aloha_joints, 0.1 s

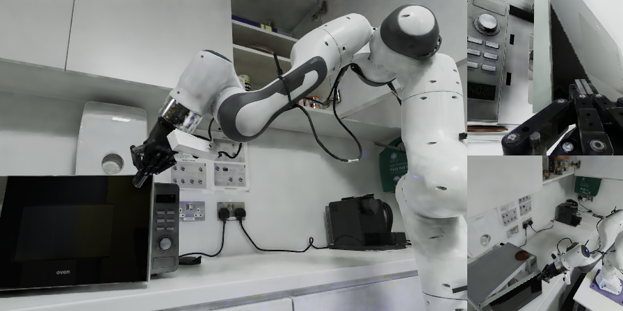R joints 48 -10 14 -128 -42 154 61, 323 545 236, 59 39 -71, -55 83 -1, 0. Camera -349 605 119, 88 -40 26, -40 -91 -4
[0.831, -0.178, 0.246, -2.234, -0.740, 2.683, 1.072, 0.00]

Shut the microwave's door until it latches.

[0.772, -0.144, 0.252, -2.205, -0.866, 2.657, 1.236, 0.00]
